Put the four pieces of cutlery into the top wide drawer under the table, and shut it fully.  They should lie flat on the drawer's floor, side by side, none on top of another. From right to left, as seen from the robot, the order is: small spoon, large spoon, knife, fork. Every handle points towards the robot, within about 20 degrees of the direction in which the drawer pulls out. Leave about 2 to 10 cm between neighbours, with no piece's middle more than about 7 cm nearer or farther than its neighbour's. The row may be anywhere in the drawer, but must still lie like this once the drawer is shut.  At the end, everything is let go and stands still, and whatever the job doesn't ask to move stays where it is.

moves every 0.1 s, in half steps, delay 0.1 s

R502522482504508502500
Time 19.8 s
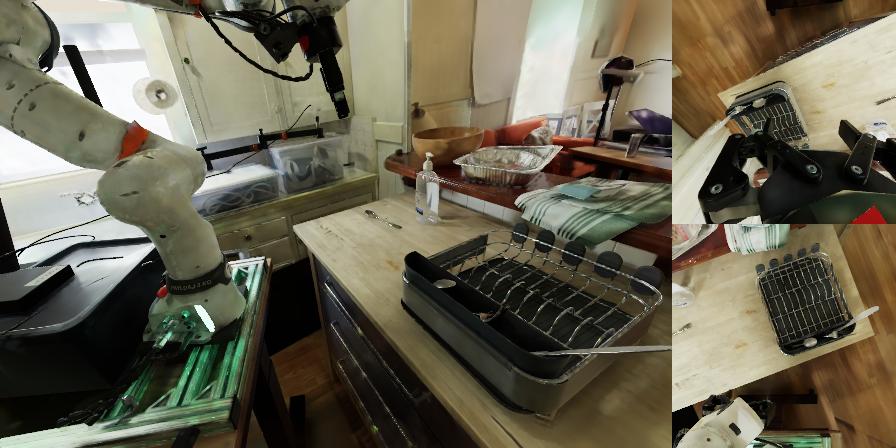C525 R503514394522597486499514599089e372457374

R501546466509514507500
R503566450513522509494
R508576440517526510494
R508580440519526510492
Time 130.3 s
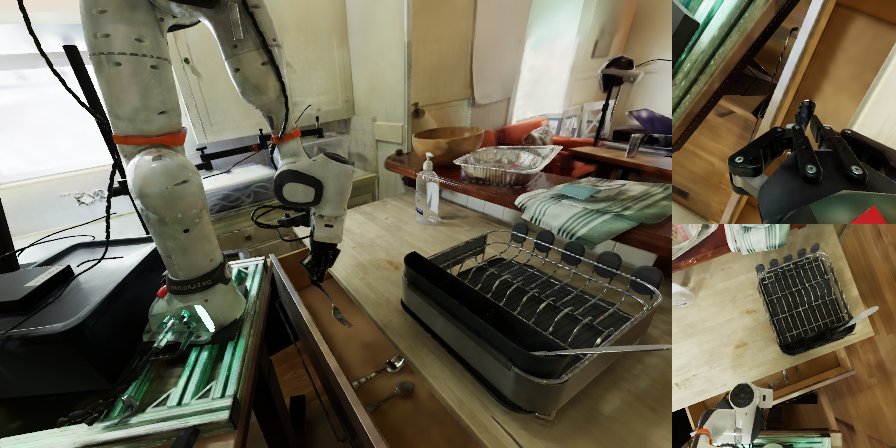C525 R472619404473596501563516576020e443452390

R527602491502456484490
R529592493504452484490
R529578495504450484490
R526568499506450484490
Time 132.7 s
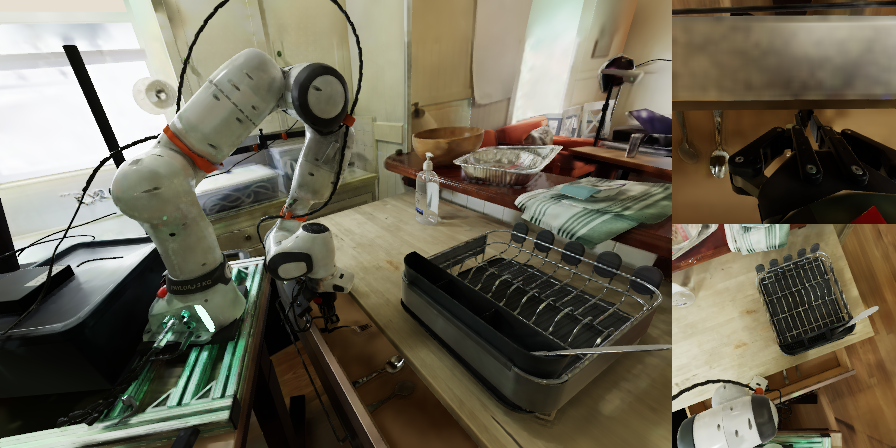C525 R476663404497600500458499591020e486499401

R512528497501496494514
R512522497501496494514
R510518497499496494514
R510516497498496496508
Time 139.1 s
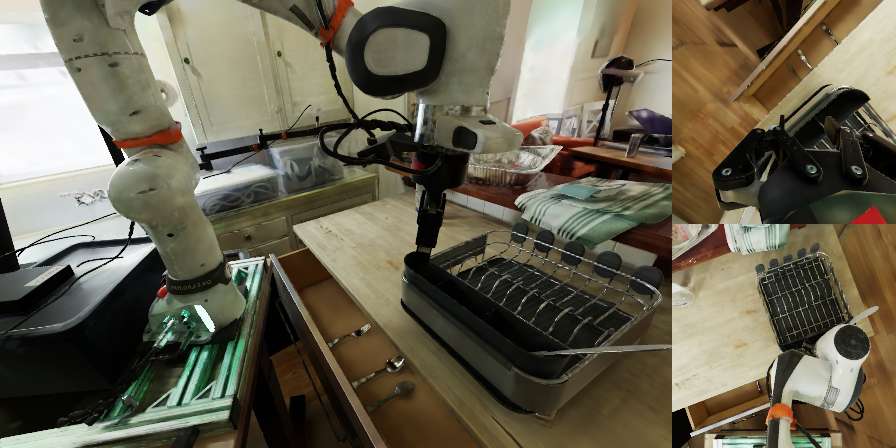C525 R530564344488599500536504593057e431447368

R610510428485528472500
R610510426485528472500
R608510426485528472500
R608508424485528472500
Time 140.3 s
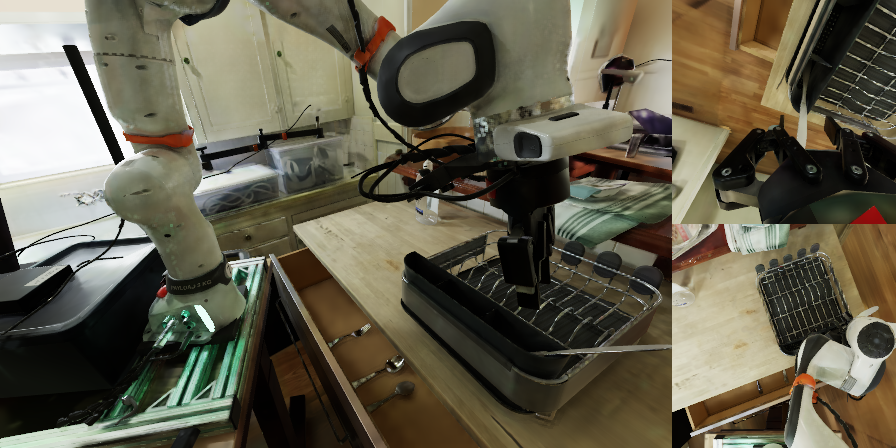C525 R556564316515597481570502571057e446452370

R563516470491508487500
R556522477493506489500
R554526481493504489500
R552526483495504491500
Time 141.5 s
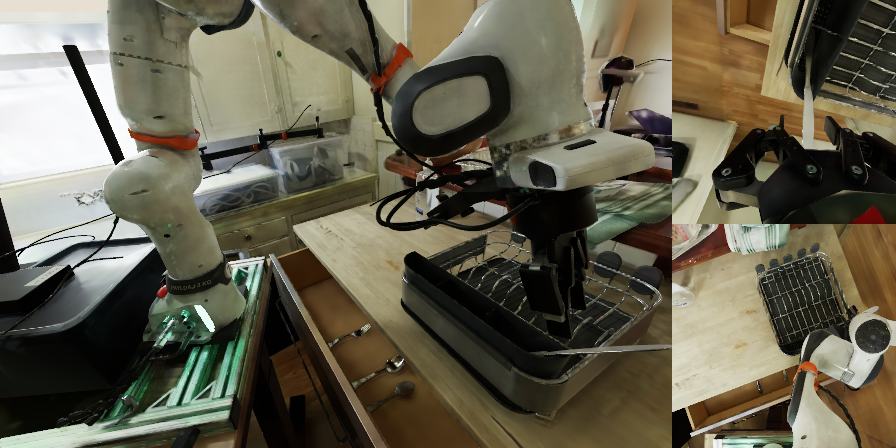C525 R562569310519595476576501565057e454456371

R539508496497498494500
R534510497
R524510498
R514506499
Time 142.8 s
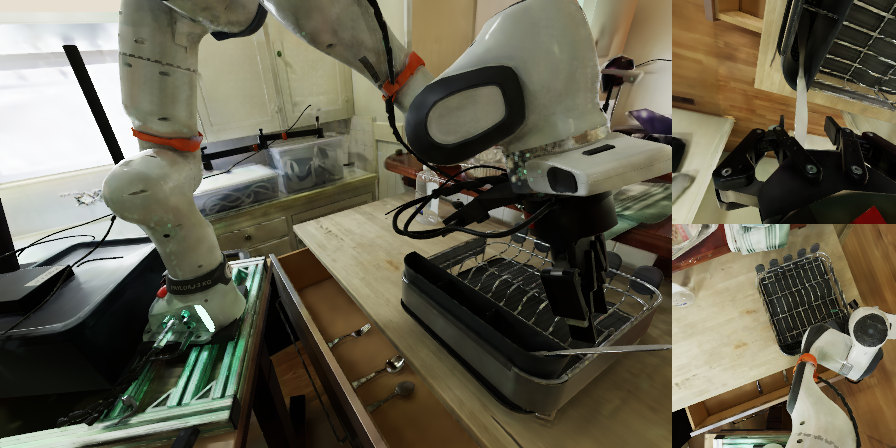C525 R568570309523594474575500566057e458458371

R493500505
R492502503
R492502503
R494502501
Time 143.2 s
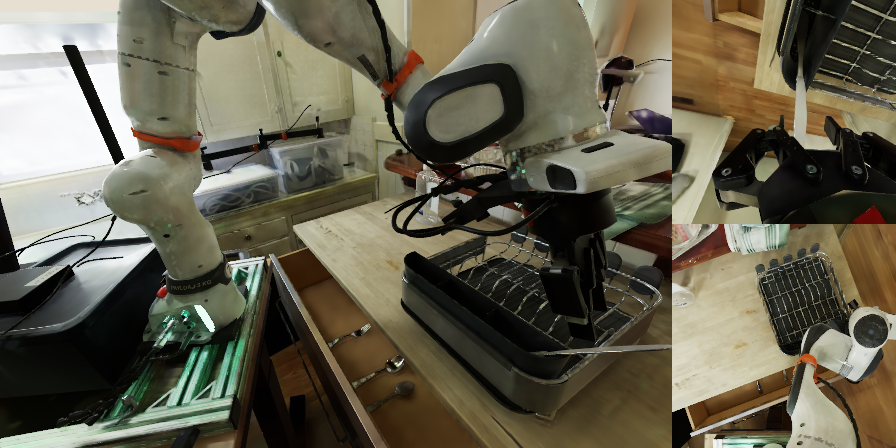C525 R568570309523594474575500566057e457458371

R496502502
hold
hold
hold
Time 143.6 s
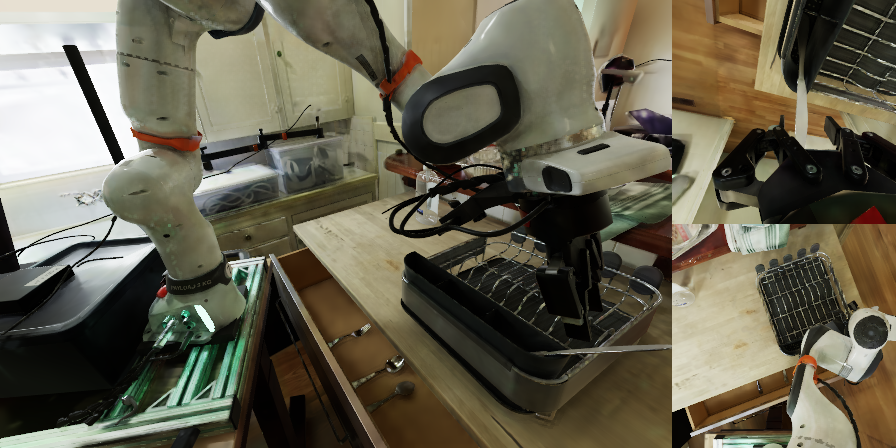C525 R567570310522594474575500566057e457457371

hold
R507516493500498500500
R511528489500494500500
R514532485
R516538481
R520538480
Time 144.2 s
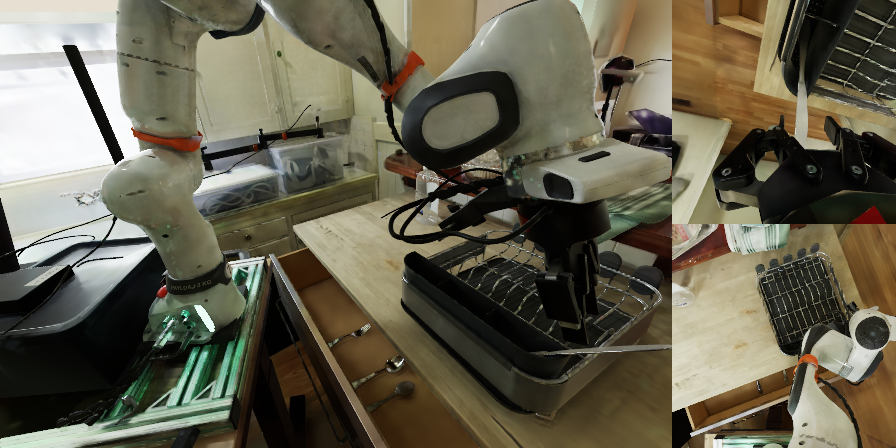C525 R566572310522595476574499567057e458458370

R524538480
R524530482
R526526480
R526524480
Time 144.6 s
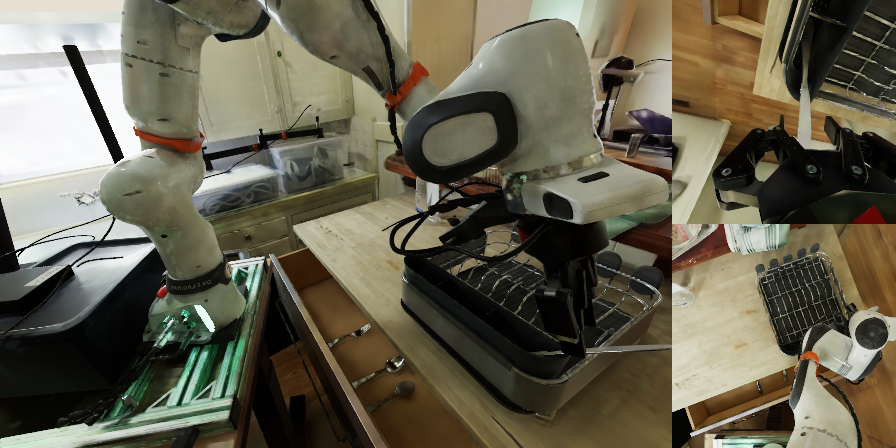C525 R566576309522595477574499568057e460459370

R528524479
R528526479
R528524481
R526518480
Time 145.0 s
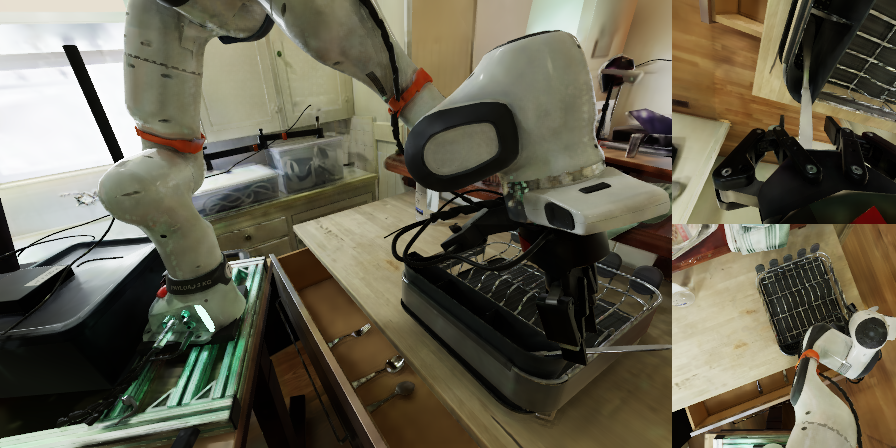C525 R567579308522595477574499568057e461460370

R526514482
R524510484
R524508484
R522508484
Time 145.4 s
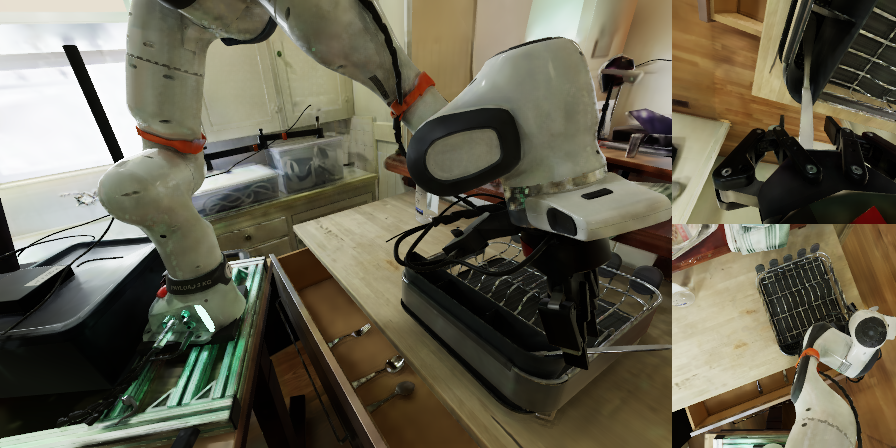C525 R568580308522595477574499568057e463461370

R519508486
R513508489
R509504495
hold
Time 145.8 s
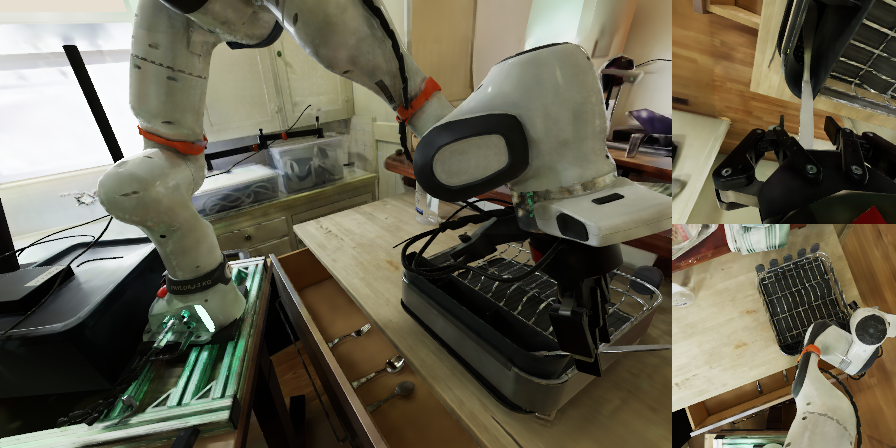C525 R570581306523594475574500568057e465463370

hold
R498496502
R496496504
R496498504
R496498504
R496498504
R496498504
R496498504
R496498504
R496498504
R496498504
R496498504
R494498503
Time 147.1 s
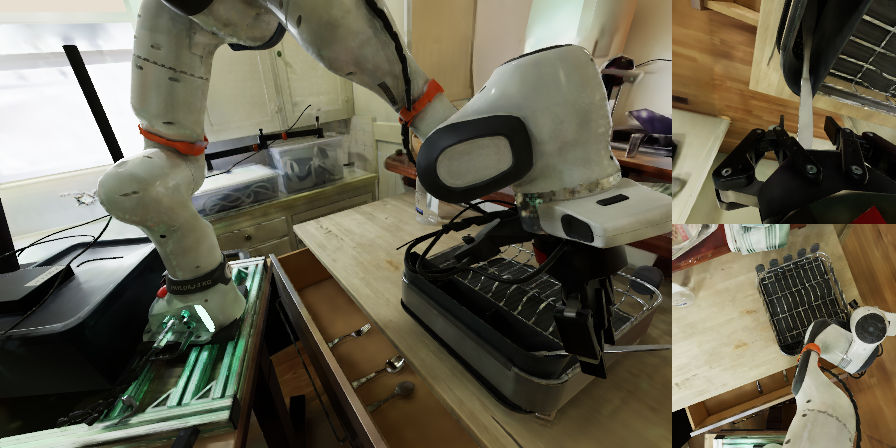C525 R571581306523594475574500568057e465463370

R494500503
R494500503
R496502502
R498500502500498502460
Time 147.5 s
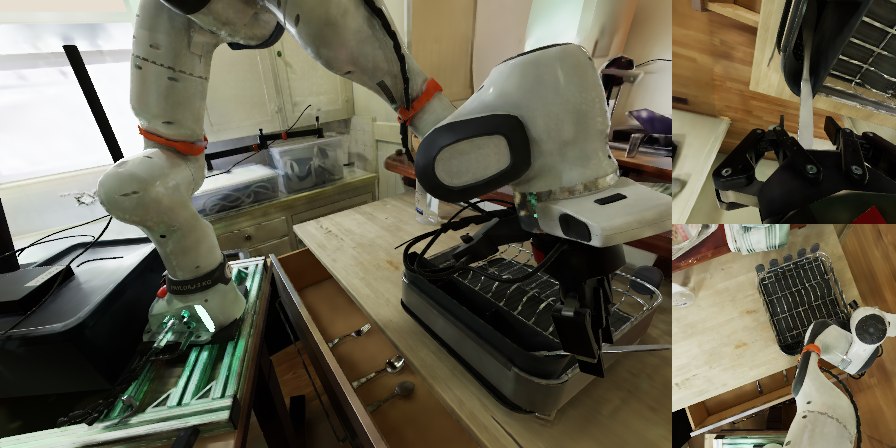C525 R570580306523594475574500568057e465463370

R500500500500498502460
R500500500500498502460
R500500500500498502460
R500500498500500502465
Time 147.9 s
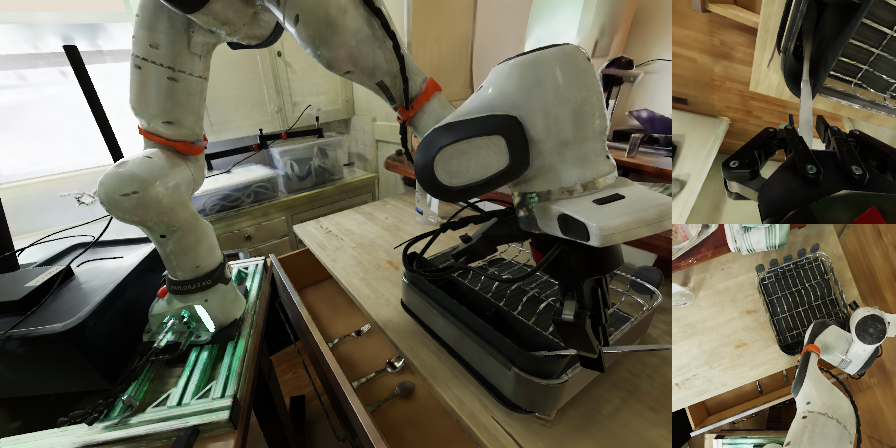C525 R570581306523594475573500568030e465463370

R500500498500500502475
R502500500500500500480
R502500500500500500480
R502500500500500500480
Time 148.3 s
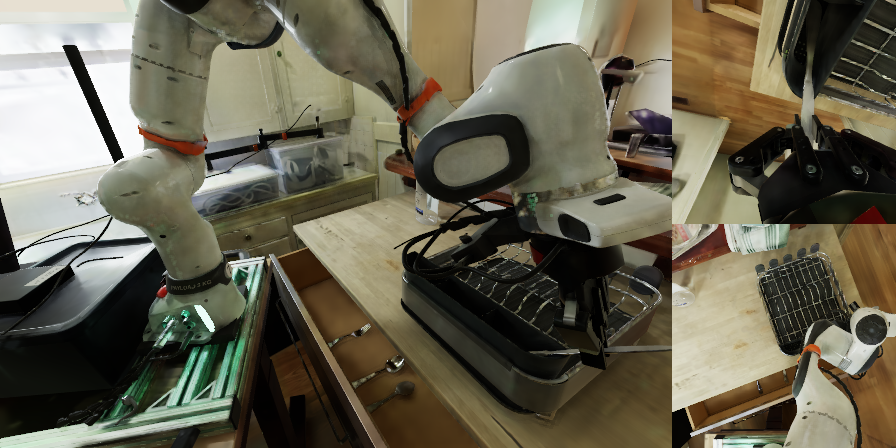C525 R570581306523594475573500568020e465463370

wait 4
R503482494
R503466488
R502436484
R500410480
R496388480
R494376481
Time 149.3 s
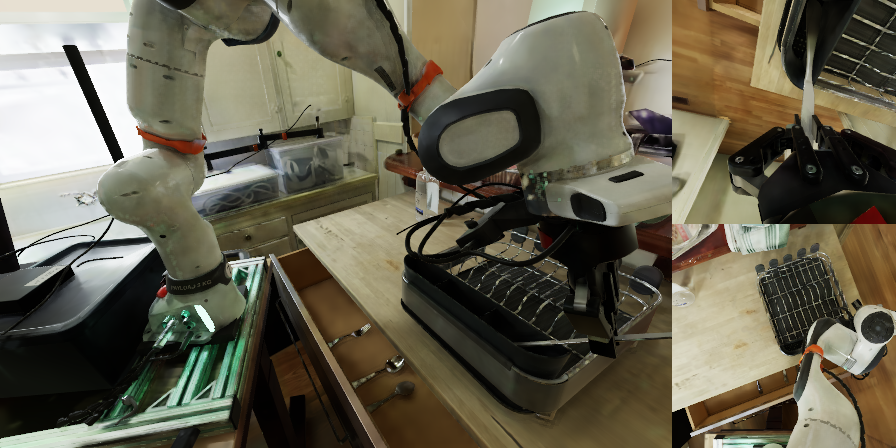C525 R571573305523594476573499568019e462461369

R493372487
R493372491
R495410493
R497448494
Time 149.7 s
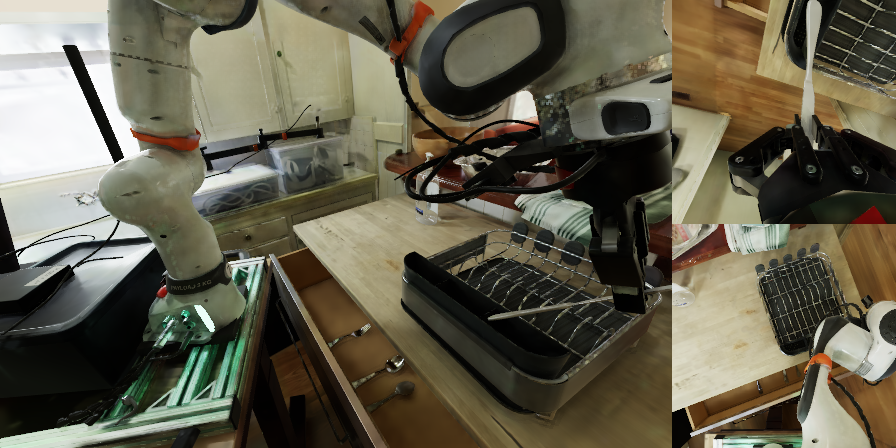C525 R570555304523594477572499569019e454456368

R497482494
R501502492496504502490
R503506492
R503506494
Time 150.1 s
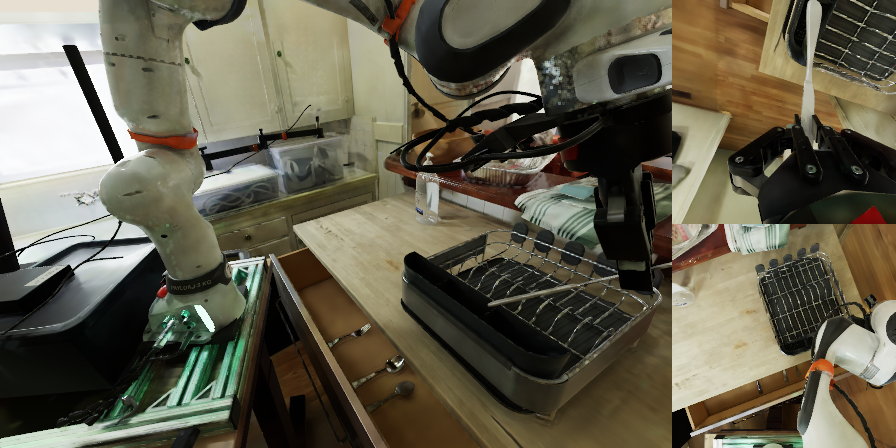C525 R569550304523594477572499569019e451454368

R505504494
R505500494
R505498494
R506496497
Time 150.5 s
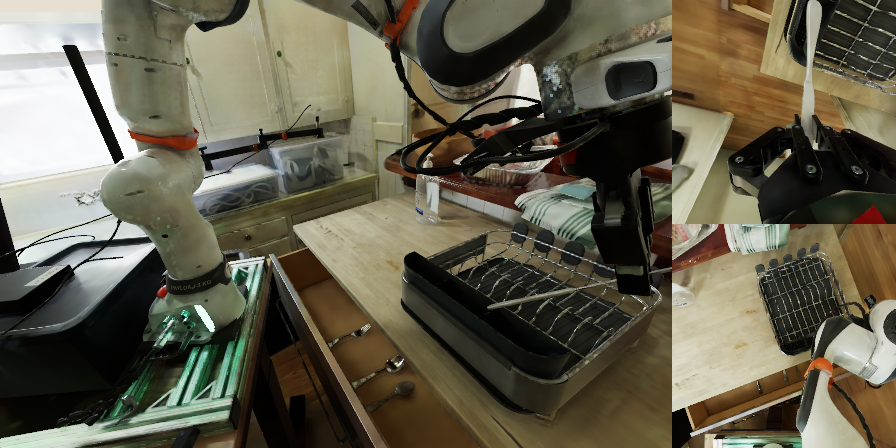C525 R569551304522594476573500568019e452455369

R506496497
R504498498
hold
hold
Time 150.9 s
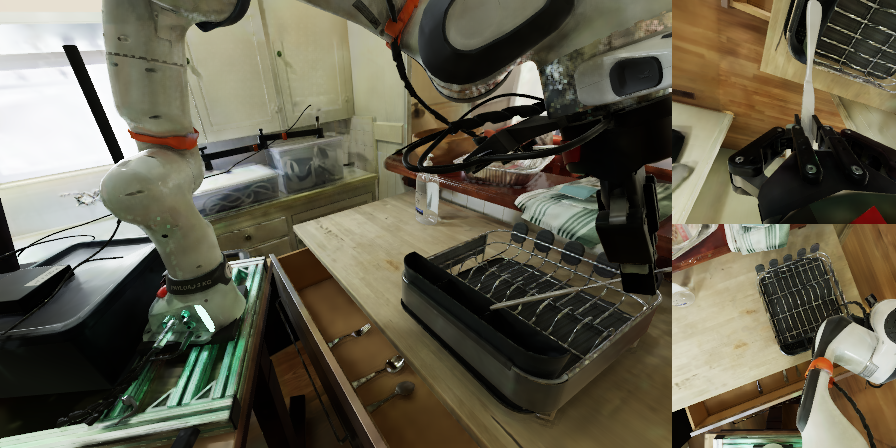C525 R570551303523594475573500568019e452455369

hold
R489502525504502502490
R477506552508504505490
R464508577511506509490
R451508594515506512490
R440506603519506512490
R431502604519506512490
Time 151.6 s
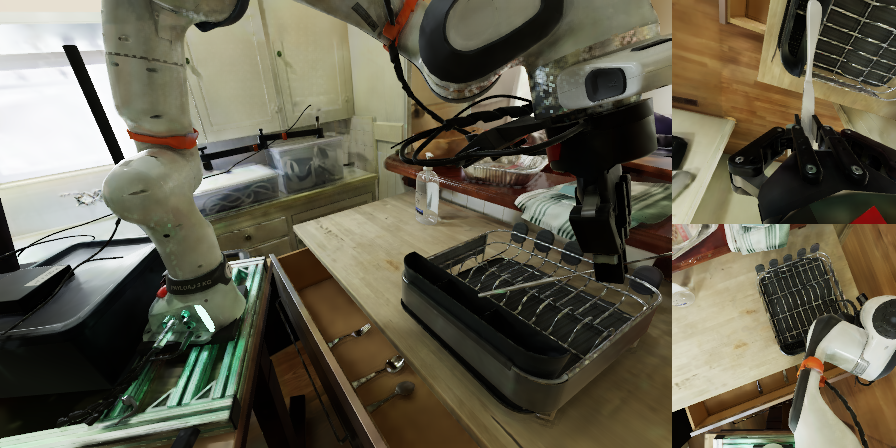C525 R568552311518596478575501566019e451454370

R427502603521506512490
R427502603521506510490
R427502605521506510490
R429504606519506510490
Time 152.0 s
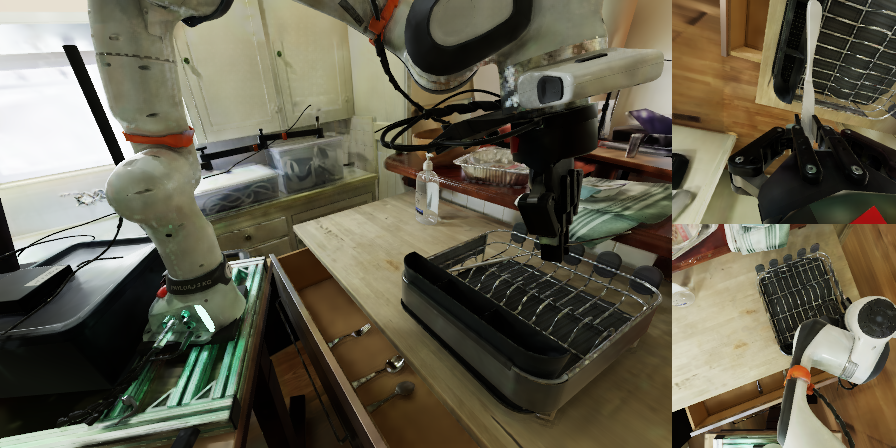C525 R562554324513598484578500563019e446452371

R429504608519506512490
R429504608519506512490
R429502606521506512490
R429502604521506512490
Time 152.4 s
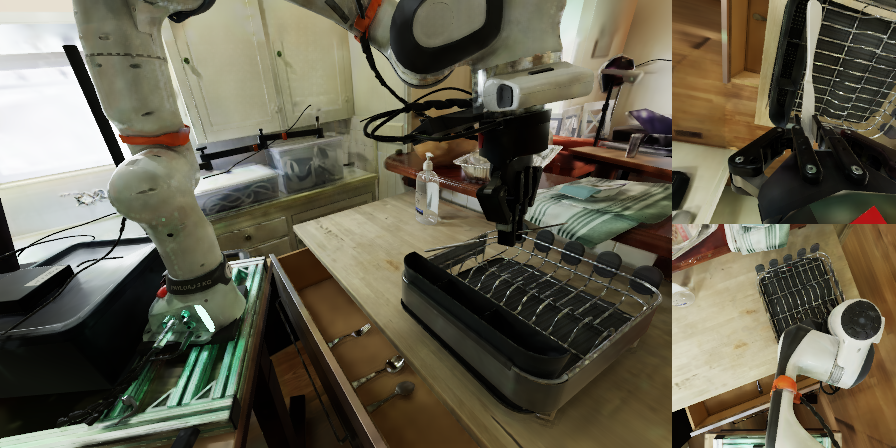C525 R556555337507599491580500560019e441450371

R429502606521508510490
R431502608523508510490
R431502610523508510490
R431502610523508512490
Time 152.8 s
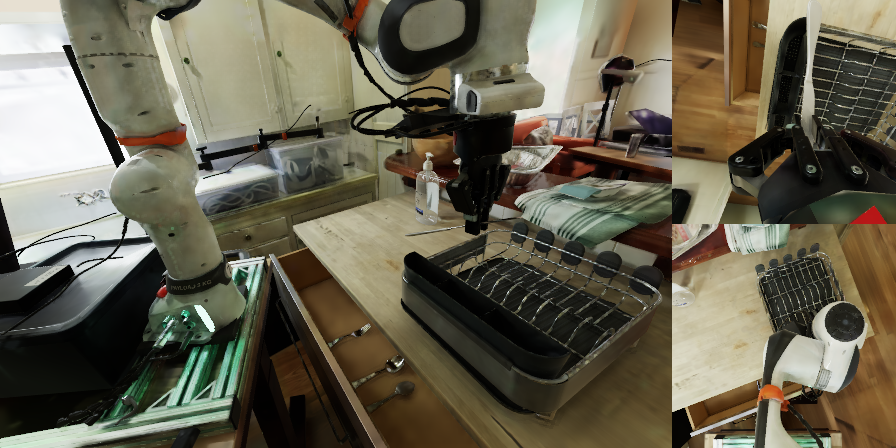C525 R550556349502600497582500557019e437449371

R431502608523508512490
R431502608523508512490
R431506606521508510490
R431510606521506510490
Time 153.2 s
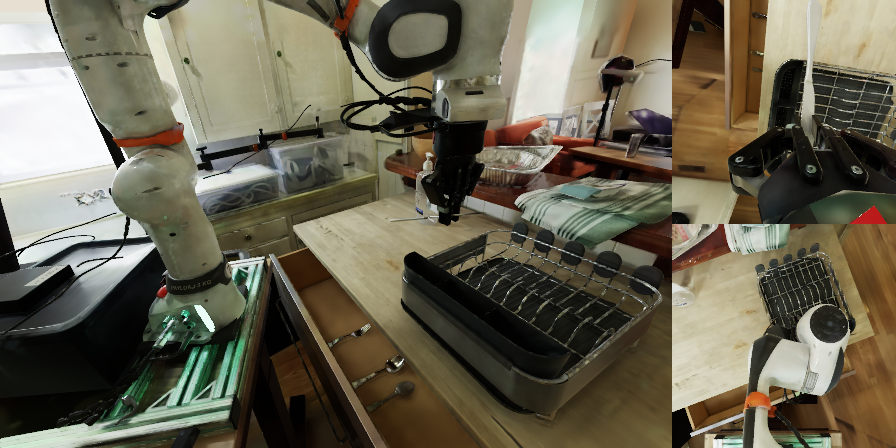C525 R543558363496600505584501554019e434448372

R431518604521506510490
R432524602521506510490
R434534596519506510490
R437540590517506510490
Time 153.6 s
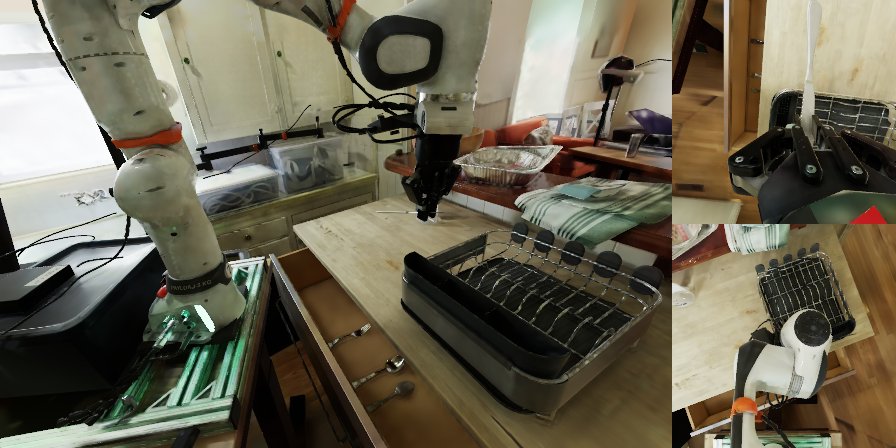C525 R537561375492599512585501552019e433447372

R443548585515504508490
R450556579514504503490
R455566574514504503490
R459574568512504503490
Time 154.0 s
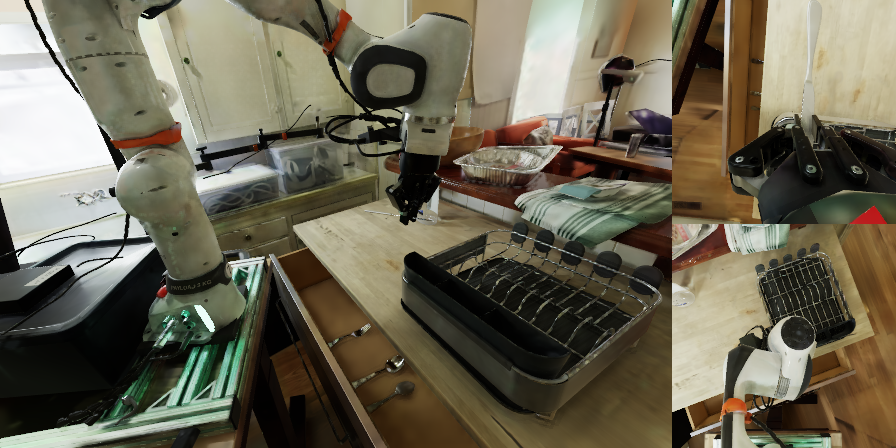C525 R531568386487598518586502551019e433447373

R462578563510504503490
R466580561510502501490
R466582559510500501490
R466582557510498501490
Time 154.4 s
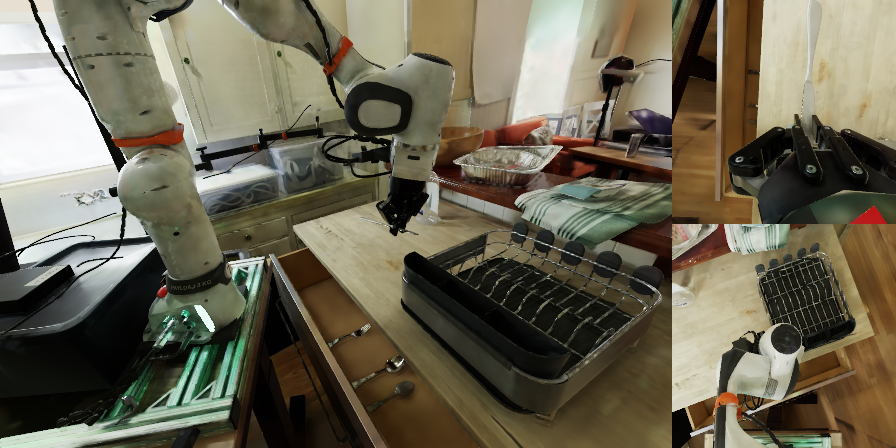C525 R527579394486597521587502549019e437448376

R466582555510498501490
R466582555510498501490
R468582555510498501490
R469582553508498501490
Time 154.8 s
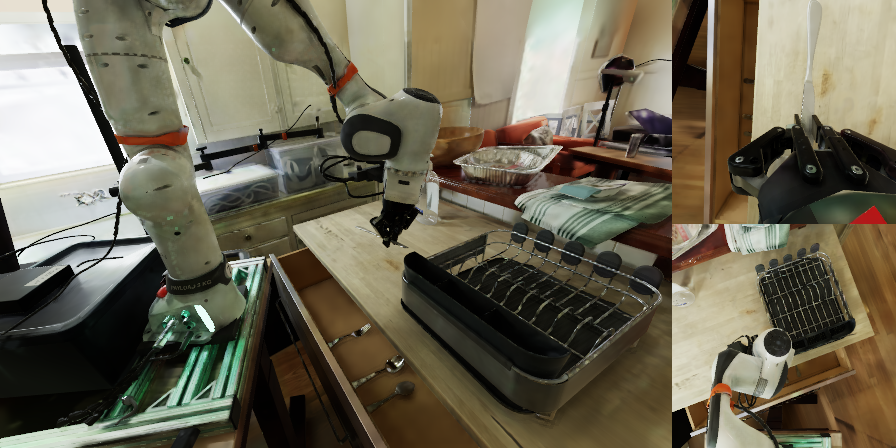C525 R523591402485596524587501549019e443451381

R469582553508498503490
R467582551508498503490
R467582551508498501490
R469582551508498501490
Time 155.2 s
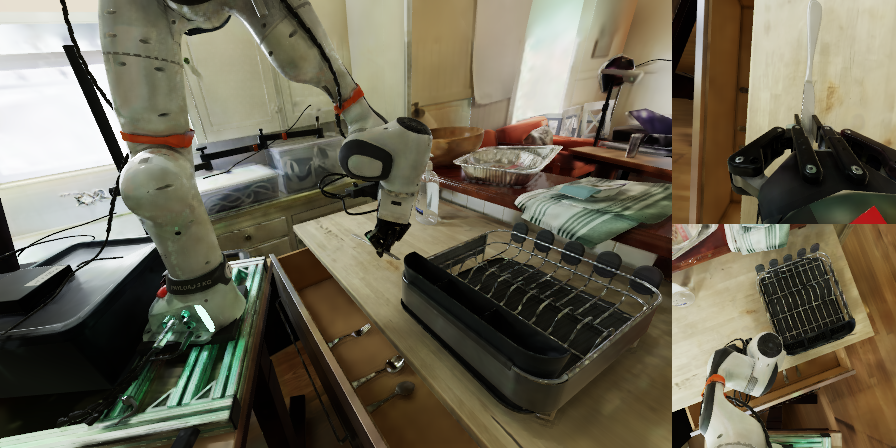C525 R520603409483595527587502549019e450454386

R471580545508500501490
R476578540508500501490
R486566525
R494554516
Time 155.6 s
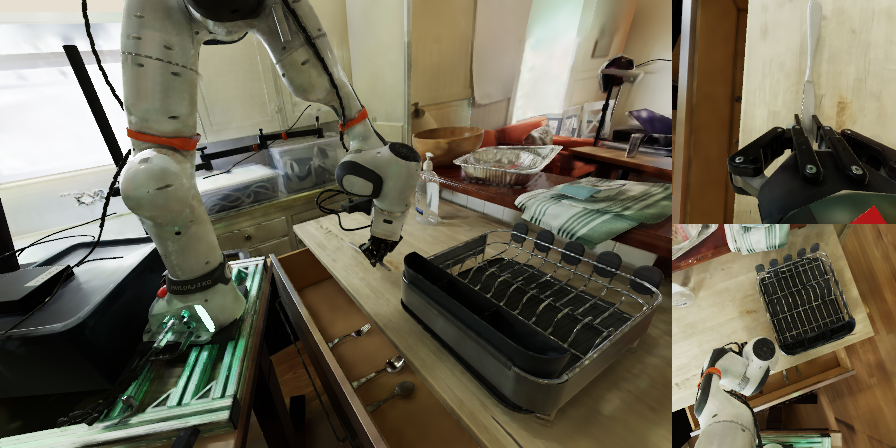C525 R515615415482594529587502549019e457459391

R501534508504498498524
R504516504504500498524
R504504504504500498524
R502498504506500499517
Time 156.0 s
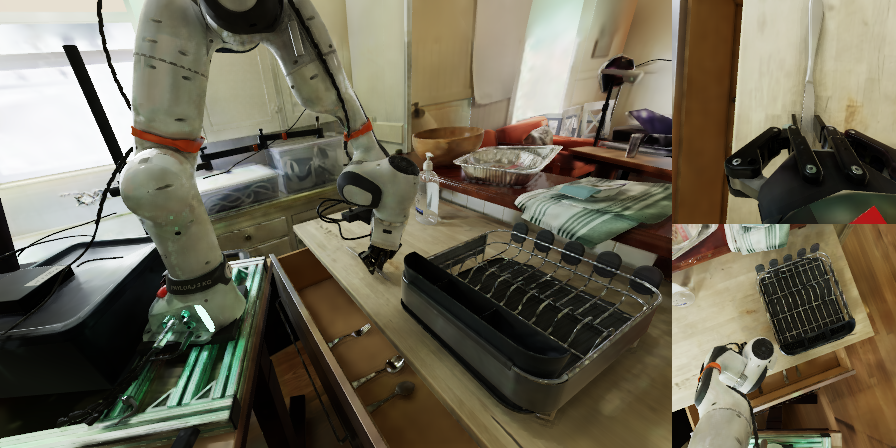C525 R515621416481594528587502550032e461463394

R500498504506500499507
R496498504
R496498504
R496500502
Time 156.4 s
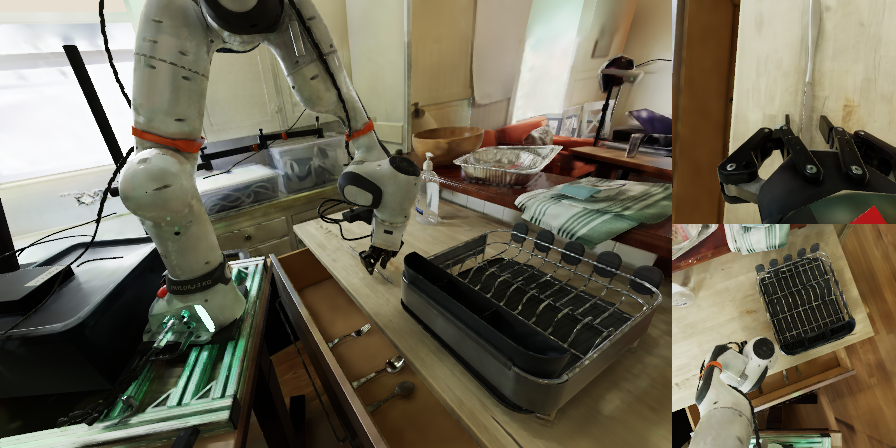C525 R516621416482594530587501550044e461463393

R494500501
R494500499
R494500499
R494500499
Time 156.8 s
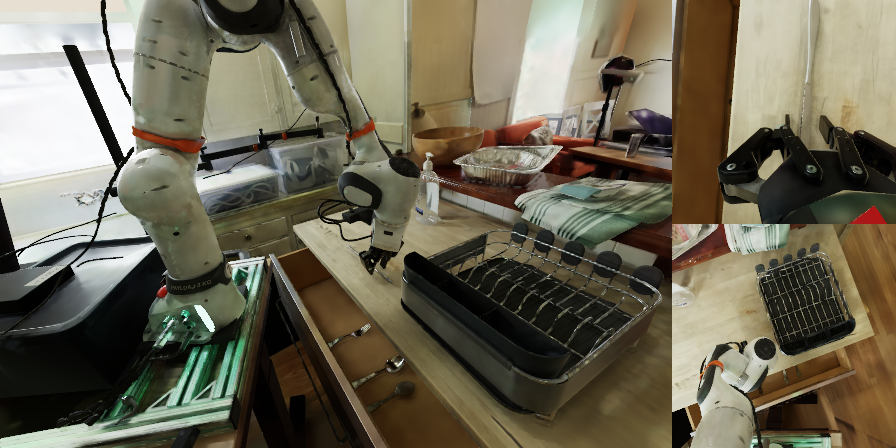C525 R516621417482593531587500550044e461463393

R484488519492504495500
R476476538485508492500
R466470557475510487500
R459462572470508483500
R454466576464504480500
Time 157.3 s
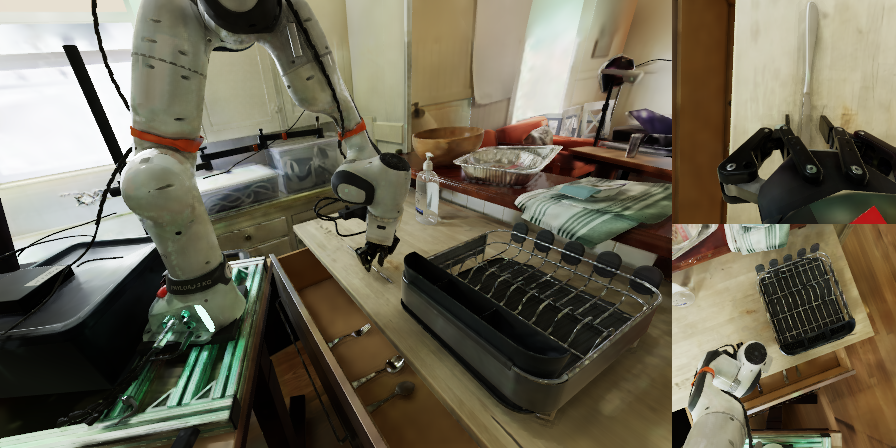C525 R514620421486596525588500548044e459462396

R453472572462502478500
R455478566460500476506
R460482560460500476506
R472486541472502481505
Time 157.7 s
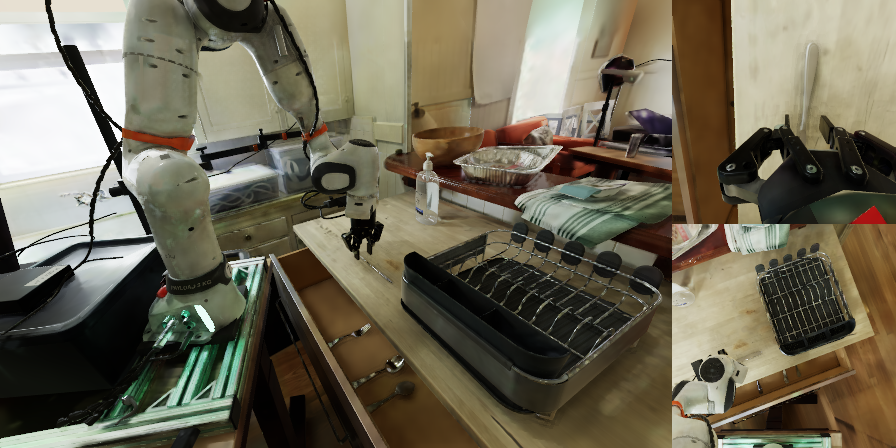C525 R507618433495600506587501549047e449459404

R478488538474502481500
R487492529476502484500
R493494525476502484500
R494496523479502488500
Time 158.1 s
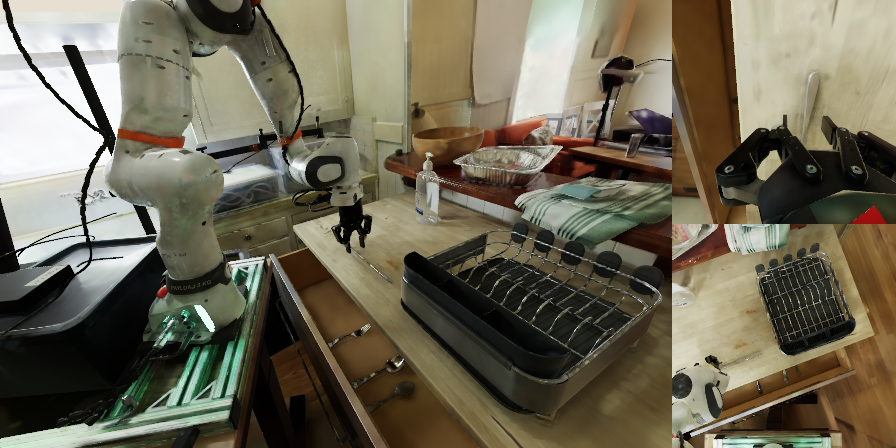C525 R502616440504600494587500550050e440459412

R496500520481502490500
R502502518481502490500
R506502517483502490500
R508502517483502490500e481516534
